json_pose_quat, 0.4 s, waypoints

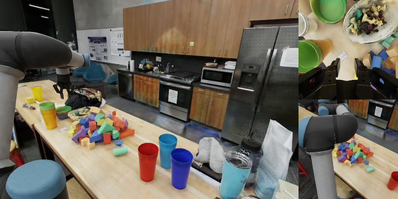R 478 559 222, -3 4 -100, 68 -74 -5, 30. Camera -145 -393 562, 84 42 -33, 46 -89 2
{"arm": {"position": [0.478, 0.559, 0.222], "rotation": [0.026, -0.931, -0.363, 0.006], "gripper": 0.030}}

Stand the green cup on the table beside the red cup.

{"arm": {"position": [0.427, 0.616, 0.217], "rotation": [0.025, -0.925, -0.380, 0.011]}}
